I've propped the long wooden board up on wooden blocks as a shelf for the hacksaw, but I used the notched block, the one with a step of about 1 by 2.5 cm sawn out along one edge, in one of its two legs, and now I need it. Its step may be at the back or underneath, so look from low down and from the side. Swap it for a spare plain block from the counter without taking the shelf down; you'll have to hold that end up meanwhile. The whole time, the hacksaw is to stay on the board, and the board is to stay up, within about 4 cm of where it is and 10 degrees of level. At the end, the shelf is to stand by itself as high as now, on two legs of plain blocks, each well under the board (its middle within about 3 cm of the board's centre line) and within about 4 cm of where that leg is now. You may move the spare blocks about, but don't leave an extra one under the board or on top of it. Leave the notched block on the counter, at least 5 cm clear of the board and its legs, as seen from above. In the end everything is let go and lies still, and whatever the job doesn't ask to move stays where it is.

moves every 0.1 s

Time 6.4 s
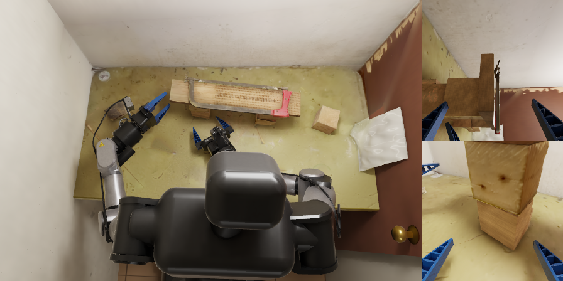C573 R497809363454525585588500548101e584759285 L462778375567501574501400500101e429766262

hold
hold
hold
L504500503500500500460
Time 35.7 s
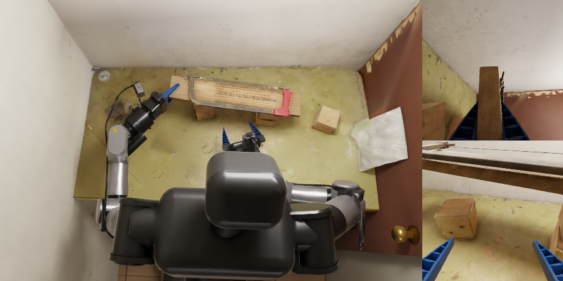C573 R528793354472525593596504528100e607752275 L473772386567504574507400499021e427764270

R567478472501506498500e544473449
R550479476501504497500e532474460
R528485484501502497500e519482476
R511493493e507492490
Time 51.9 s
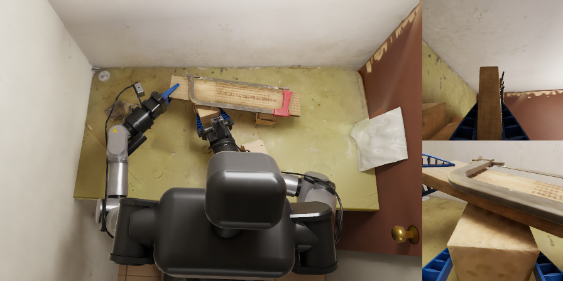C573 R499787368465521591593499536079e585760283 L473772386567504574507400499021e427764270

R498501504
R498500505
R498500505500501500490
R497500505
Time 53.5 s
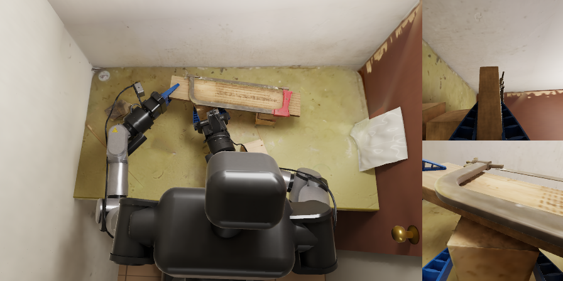C573 R497787374468521592595499532079e579760286 L473772386567504574507400499021e427764270

R499500505
R498500505
R497500504500501500490
R498501504
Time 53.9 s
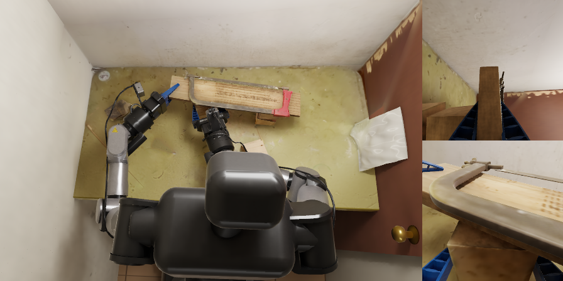C573 R496787376469521593595499532079e577760287 L473772386567504574507400499021e427764270

R499500503
R499501504
R498502504
R498502504
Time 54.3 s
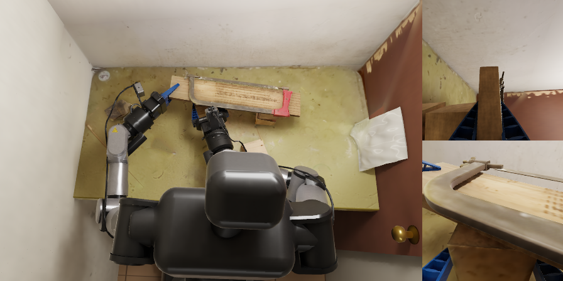C573 R496788377470522593595499531079e576760288 L473772386567504574507400499021e427764270

R499501503
R498501503
R498503503e499497506
R499503502e500497506
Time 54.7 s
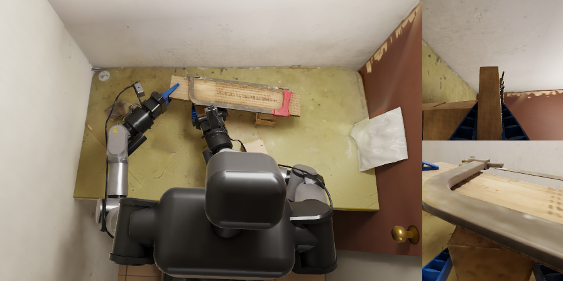C573 R495788378469521593595499531079e576759289 L473772386567504574507400499021e427764270

R500503500
R501504500
R501505500
R501506500
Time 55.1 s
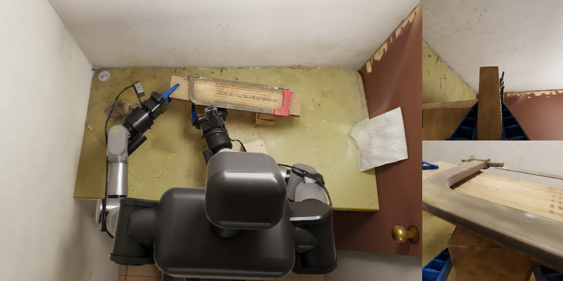C573 R495789379470521593595499531079e575759289 L473772386567504574507400499021e427764270

R501507499
R500500500
R500500500500500500490
hold
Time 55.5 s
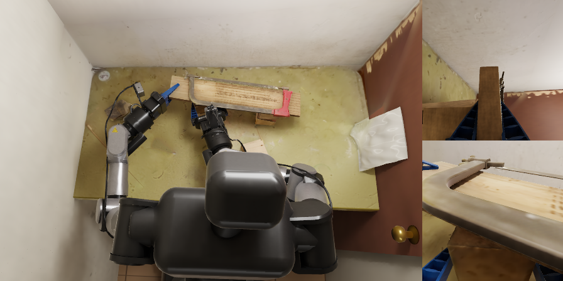C573 R495789379470521593595500531079e575759290 L473772386567504574507400499021e427764270

hold
hold
hold
R500500500500500500522
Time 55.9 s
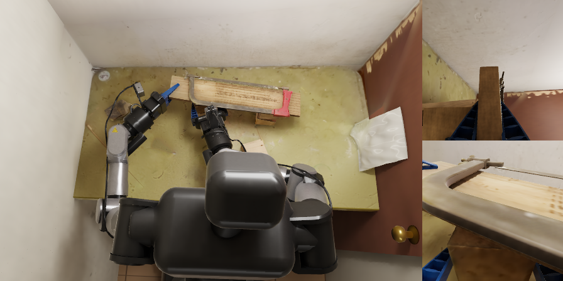C573 R495789379470521593595500531079e575759289 L473772386567504574507400499021e427764270

R500500500500500500522
R501501496500500500518
R502501492
R504502488
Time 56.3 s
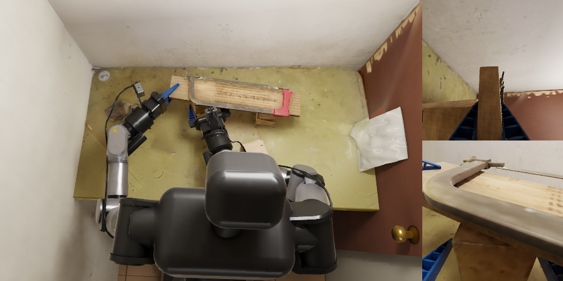C573 R496789377469520593595500531100e576760288 L473772386567504574507400499021e427764270

R506501487500499500500
R505502486500497500500
R506502487
R505502486499497499500 L500502500
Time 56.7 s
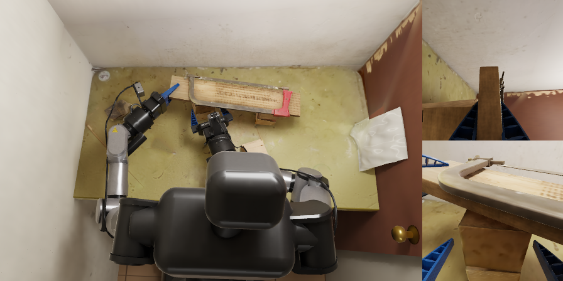C573 R497789373467520592594500534100e580760286 L473772386567504574507400499021e427764270

R505502487499497499500 L500503500
R503503492 L500503500
R503503492499498500500 L500503500500500499490
R504502490500497500500 L500504500
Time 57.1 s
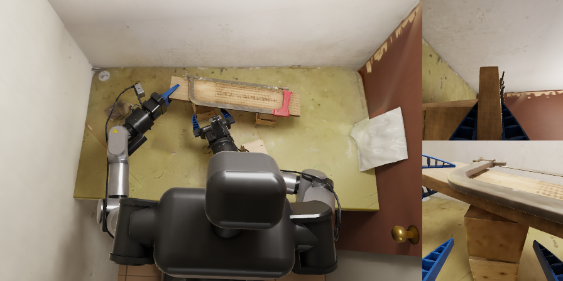C573 R498788368463520591593499538100e584759285 L473774386567503574506400500021e428765270

R504502491500497500500 L500504500
R503502492499497500500 L500503501500500499490
R504501492499497500500 L500503501
R504502492 L501503500
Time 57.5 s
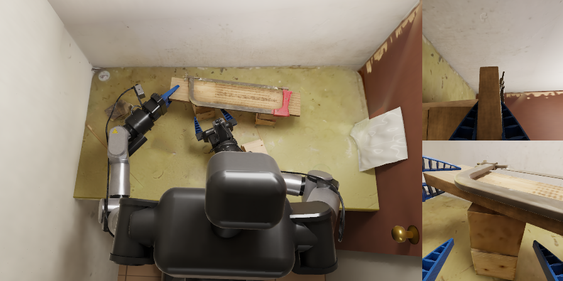C573 R500788365460520589591499541100e588759284 L472775386567503574504400500021e429765270

R503503493499498500500 L501502500501501499490
R502502494 L501502500
R503501495500498500500 L501501500
R502501494 L501501500
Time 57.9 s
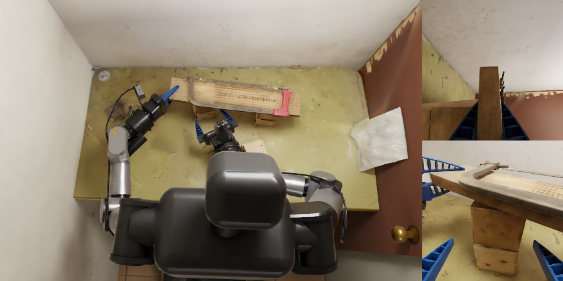C573 R500789363457520588590500544100e591758283 L472776386567502574503400499021e430765270

R503502495500498499500
R502502495 L501501500
R503501496500498500500 L501501500500500499490
R502501495
